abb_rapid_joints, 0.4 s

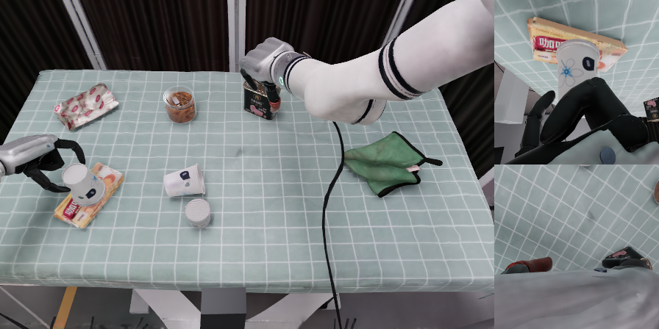R joints 102 -73 -10 -91 1 37 -48, 518 -49 217, -4 5 -100, 83 55 0, 60, tips -17 90 126, -27 140 144, -26 81 86, -46 82 82, -62 81 71. L joints -24 -73 -12 -64 113 44 -49, 388 348 97, -10 -67 -73, 99 -16 0, 62, tips 9 88 128, 24 139 147, 27 81 88, 40 86 67, 56 85 55. Camera 20 -17 707, 56 0 -83, 3 -100 2
T_ROB_R: MoveAbsJ [102.2,-72.9,-9.7,-90.8,1.3,36.9,-47.8], vmax, fine, tool0;
T_ROB_R: g_MoveTo 60.3;
T_ROB_R: Set_thumb [-17.1,90.3,126.1];
T_ROB_R: Set_index [-26.8,140.0,144.3];
T_ROB_R: Set_middle [-25.6,81.3,86.2];
T_ROB_R: Set_ring [-45.7,82.1,82.0];
T_ROB_R: Set_little [-61.6,81.3,70.8];
T_ROB_L: MoveAbsJ [-23.8,-72.9,-11.6,-63.7,113.3,43.7,-48.6], vmax, fine, tool0;
T_ROB_L: g_MoveTo 62.3;
T_ROB_L: Set_thumb [9.0,88.4,128.3];
T_ROB_L: Set_index [23.6,139.4,146.6];
T_ROB_L: Set_middle [26.9,81.1,87.8];
T_ROB_L: Set_ring [39.6,85.5,67.1];
T_ROB_L: Set_little [55.5,85.2,54.5];

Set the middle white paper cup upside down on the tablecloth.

T_ROB_R: g_MoveTo 56.9;
T_ROB_R: Set_thumb [-17.2,89.8,126.6];
T_ROB_R: Set_index [-26.7,140.6,144.3];
T_ROB_L: MoveAbsJ [-23.6,-73.6,-11.8,-64.0,113.0,43.3,-47.7], vmax, fine, tool0;
T_ROB_L: g_MoveTo 58.2;
T_ROB_L: Set_thumb [9.1,87.8,128.9];
